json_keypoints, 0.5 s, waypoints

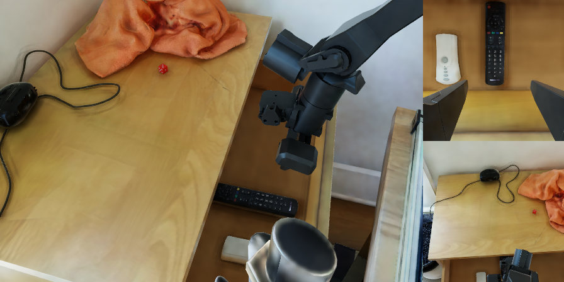R 298 -52 -18, 21 3 -98, 15 -99 0, 67. Camera 236 430 503, 29 -62 -73, -91 -42 0
{"arm": {"points": [273.0, -56.2, 99.3, 291.3, -9.3, -18.0, 304.0, -95.5, -18.1]}}

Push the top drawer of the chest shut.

{"arm": {"points": [249.6, -60.3, 120.8, 265.8, -24.8, 2.9, 275.3, -88.1, 2.5]}}
